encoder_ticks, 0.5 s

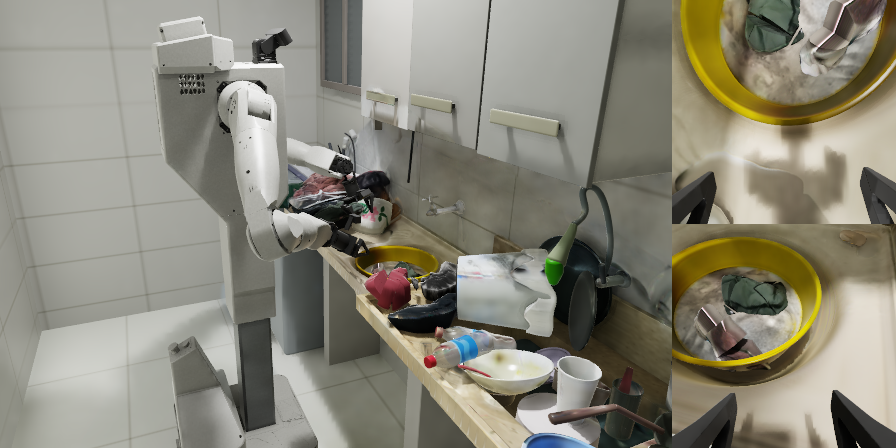R joints 18 -58 40 126 -45 -8 -40, 365 -189 102, 82 18 -54, 24 -97 4, 58. L joints 36 52 -65 -108 5 47 37, 515 125 115, 29 -29 -91, -95 -17 -25, 88. Torso joints -87. Base. Head 0 57. Camera -328 -1676 799, 35 87 -34, 93 -37 0
2255,1392,2499,3478,1534,1952,1598,58,2462,2634,1306,825,2101,2582,2470,88,-87,0,0,2048,2048,2702

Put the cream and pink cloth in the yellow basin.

2255,1392,2499,3478,1534,1952,1598,58,2460,2634,1306,825,2101,2582,2470,90,-87,0,0,2048,2048,2702
